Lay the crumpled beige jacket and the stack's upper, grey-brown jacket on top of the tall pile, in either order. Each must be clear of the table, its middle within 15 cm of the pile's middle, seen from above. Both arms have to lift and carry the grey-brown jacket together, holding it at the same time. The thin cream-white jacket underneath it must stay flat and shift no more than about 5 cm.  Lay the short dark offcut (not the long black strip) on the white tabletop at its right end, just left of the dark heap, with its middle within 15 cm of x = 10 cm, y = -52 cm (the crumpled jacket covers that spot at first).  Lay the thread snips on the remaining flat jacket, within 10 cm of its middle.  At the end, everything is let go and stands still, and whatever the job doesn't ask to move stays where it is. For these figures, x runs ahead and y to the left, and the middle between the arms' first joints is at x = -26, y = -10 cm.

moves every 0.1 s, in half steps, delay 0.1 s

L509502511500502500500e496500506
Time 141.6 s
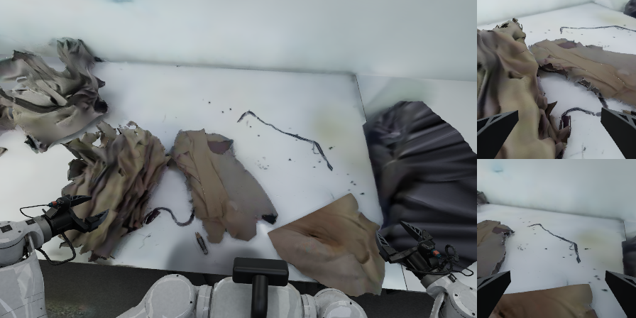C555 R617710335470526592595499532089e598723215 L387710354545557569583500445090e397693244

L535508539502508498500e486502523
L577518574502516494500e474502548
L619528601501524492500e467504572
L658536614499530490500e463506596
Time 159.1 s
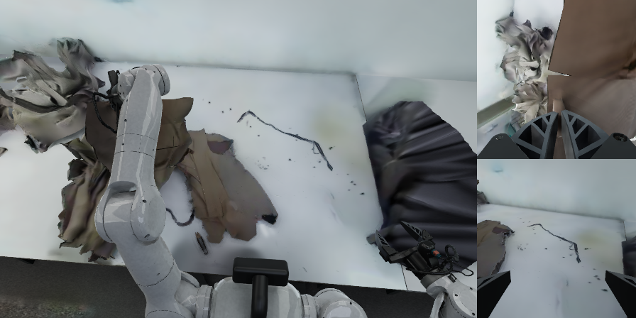C555 R617710335470526592595499532089e598723215 L395657413436566539535570438009e444635311

L374508435500470500491e478506498
L404504443498476500491e484504499
L431502455498482500491e488504501
L462502475500490500491e494502502
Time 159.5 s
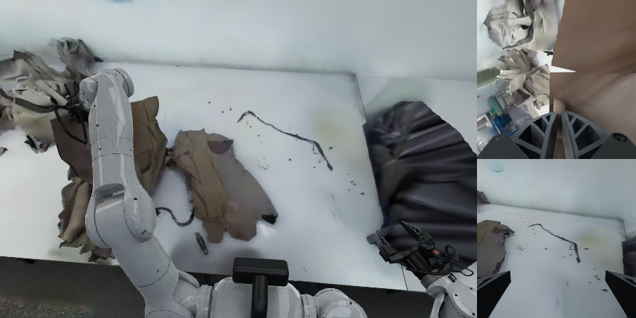C555 R617710335470526592595499532089e598723215 L371659400429566525547570446009e439636311

L487504491e498502500
L498500498
hold
hold
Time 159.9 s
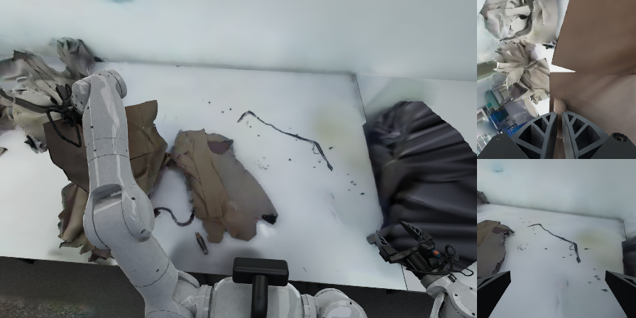C555 R617710335470526592595499532089e598723215 L368659398429566523548570447009e438636311

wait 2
L490500501500502498491e492504501
L463508507507506490491e466512500
L427520511513512483491e432526493
L393534508520516475491e405540487
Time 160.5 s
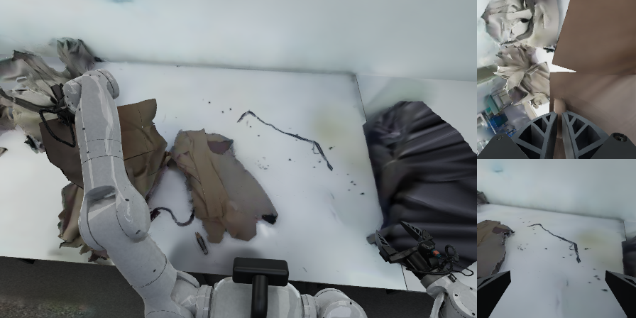C555 R617710335470526592595499532089e598723215 L363660400432568527549570447009e433638310

L370544497528516472491e391556480
L355554484532512470491e388570474
L356566470534508470491e398578475
L368570462532504476491e416576474
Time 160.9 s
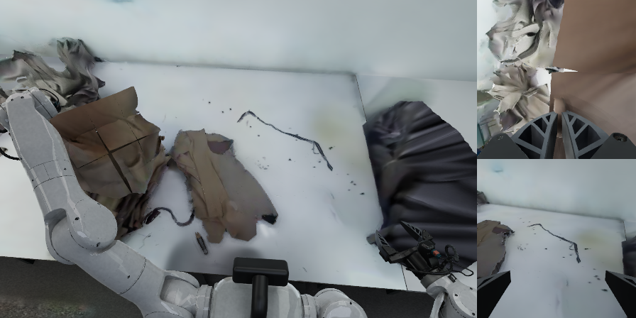C555 R617710335470526592595499532089e598723215 L337668399449572548555570454009e414648306

L397568460525500482491e435566477
L436542473517498487491e463544487
L477518490507500492491e486520499
L498504500
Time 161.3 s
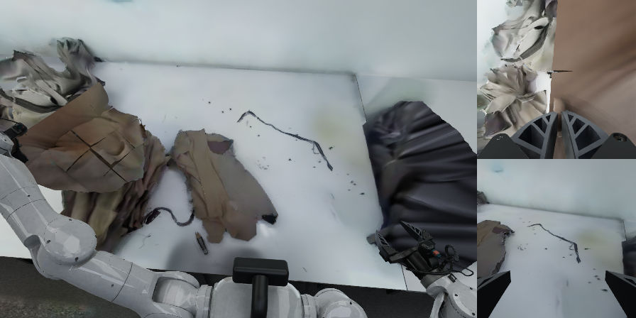C555 R617710335470526592595499532089e598723215 L319679392457568559563569465009e402659302

L504504502
L502504502
hold
L479544486507494486491e483518487
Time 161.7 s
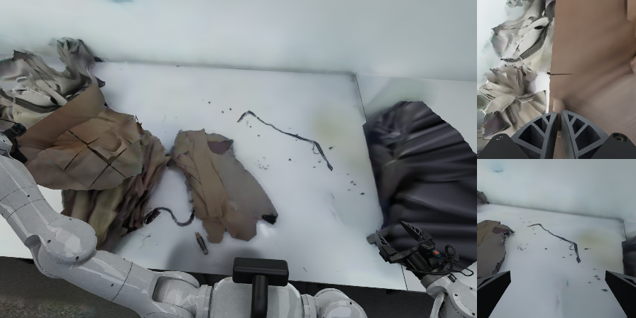C555 R617710335470526592595499532089e598723215 L319679392458569559563569465009e401661302

L439638454523480460491e454562465
L415724426533468438491e435602449
L439708433524472444491e451596462
L476602468510486473491e479548484
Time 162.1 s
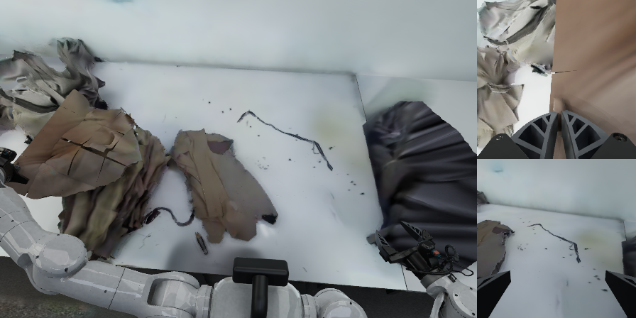C555 R617710335470526592595499532089e598723215 L308707384469569565584552486009e394671297

L495522492500496494491
hold
hold
hold
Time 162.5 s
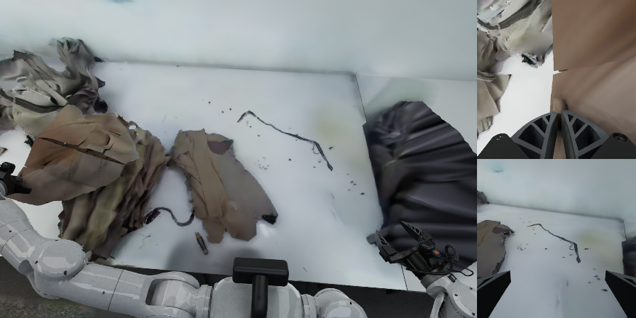C555 R617710335470526592595499532089e598723215 L306715381471570566588546490009e392677296

hold
hold
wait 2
L502500500500500500540
L502500500500500500540
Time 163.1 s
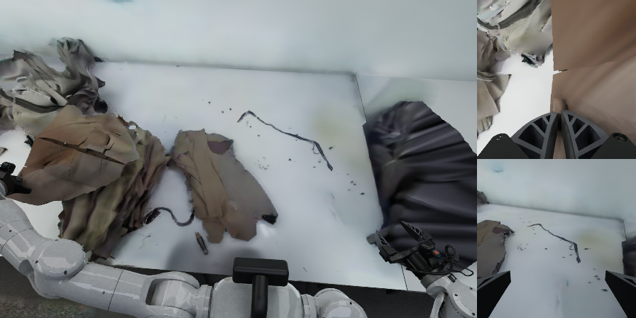C555 R617710335470526592595499532089e598723215 L306715381471570566588546490014e392677295

L502498500502500500540
L500500498500500502521
L504490494500500500508
L507480490
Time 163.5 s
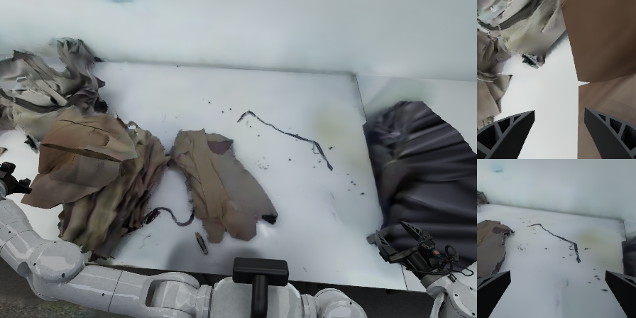C555 R617710335470526592595499532089e598723215 L306714381471570566588546490059e392676294

L507470488
L507470488
L507472488
L509472489
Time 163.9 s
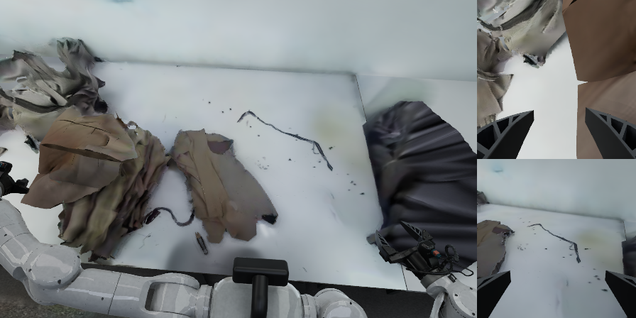C555 R617710335470526592595499532089e598723215 L308710378471570565588546491060e392674291

L509472487
L509470487
L505480492
L500492498
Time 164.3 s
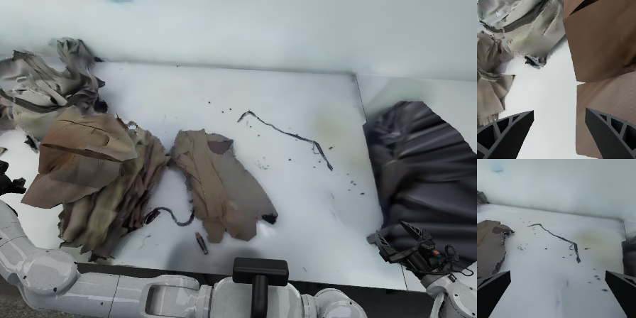C555 R617710335470526592595499532089e598723215 L309705376471570566588546491060e392672288

L500500498
hold
hold
L504496504502502500500e500498496
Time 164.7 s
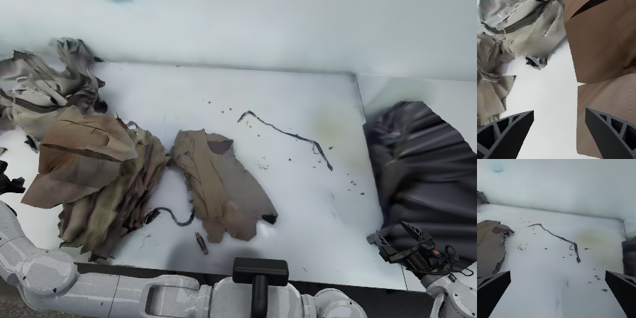C555 R617710335470526592595499532089e598723215 L309704376471570566588546491060e393671287

L515480517506502500500e502494496
L530456534512504501500e505484492
L550430552518510499500e509476491
L566410563522512498500e513470491
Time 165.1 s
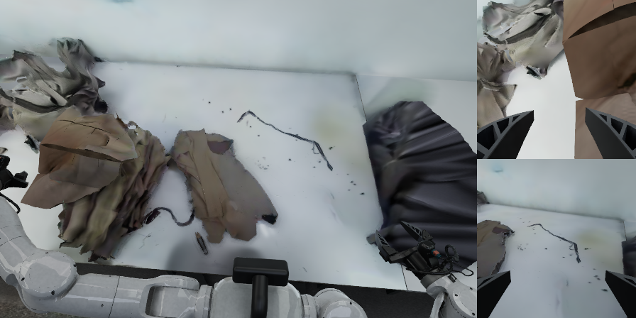C555 R617710335470526592595499532089e598723215 L314698381473565571588546491060e393669286

L583394570526512498500e517464485
L601384571528512496500e522458479
L620374565529516494500e524454476
L636370558529516492500e528452474
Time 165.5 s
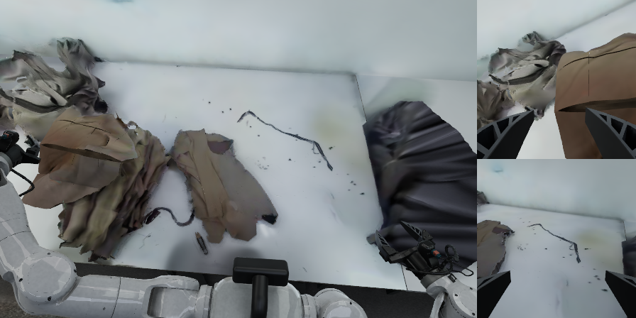C555 R617710335470526592595499532089e598723215 L332677396482551584589544492060e397662284

L649370549529516488500e532450468
L662378538525516486500e537448465
L665392522519514485500e541450463
L670408510515514485500e545452459
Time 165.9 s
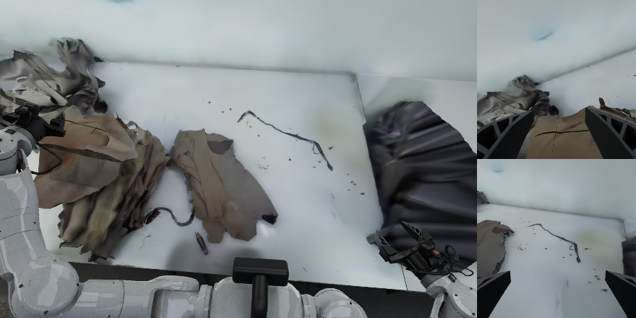C555 R617710335470526592595499532089e598723215 L363652406496535594593536490060e404652278

L669426498511514483500e547456455
L665448488505510482500e549460453
L656470477501508482500e554464452
L648490471497506482500e556466450
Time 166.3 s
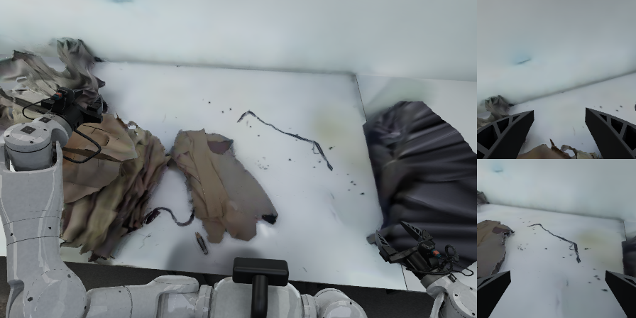C555 R617710335470526592595499532089e598723215 L398639406509528596596523484060e413643270

L629512465491502483500e556472452
L617528460487498485500e553478454
L603542457485496485500e553482454
L589552456483496487500e551486456
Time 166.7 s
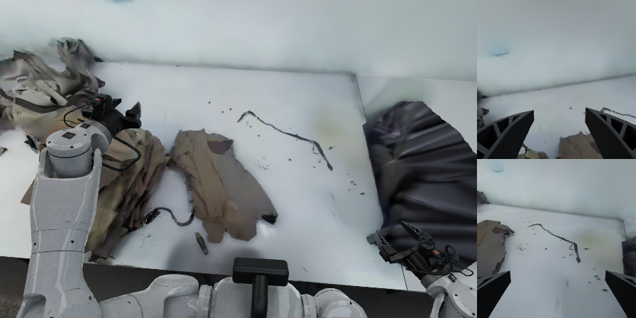C555 R617710335470526592595499532089e598723215 L424643400514533593598508482060e424638261

L571560455483492489500e549490459
L557560456483492489500e545494463
L545560459483492491500e540496467
L533552464486492493500e534498472
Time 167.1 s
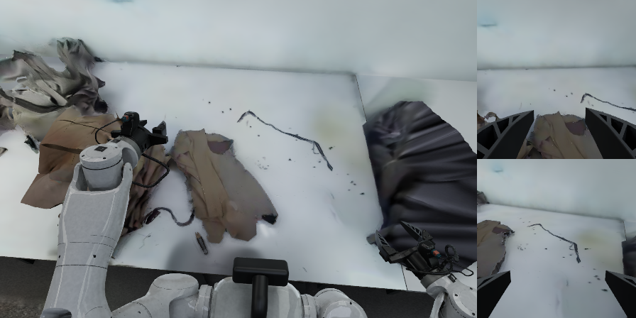C555 R617710335470526592595499532089e598723215 L439655392514543589599496487060e433636254

L524544468488492495500e528500476
L514532475492494497500e519502481
L507518484496496500500e511502489
L501508492e504502494
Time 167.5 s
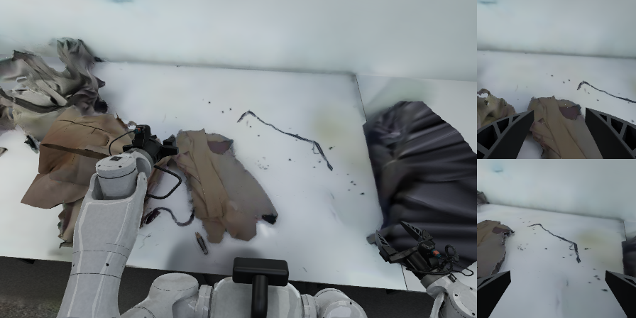C555 R617710335470526592595499532089e598723215 L444663387512549586599492491060e438635251

L500502496
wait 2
L496498498
L496498498
hold
